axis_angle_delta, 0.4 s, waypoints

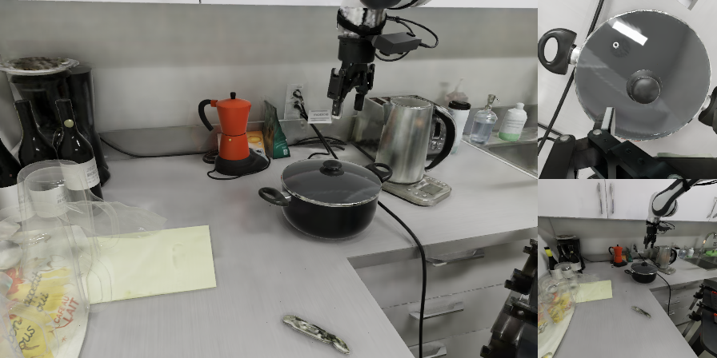R 607 -47 279, 0 1 -100, 5 100 1, 88. Camera 256 654 515, 56 -69 -46, -77 -64 2

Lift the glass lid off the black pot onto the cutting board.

position: 2.3 -0.1 -1.2; rotation: -0.58 -0.49 -0.65 0.7
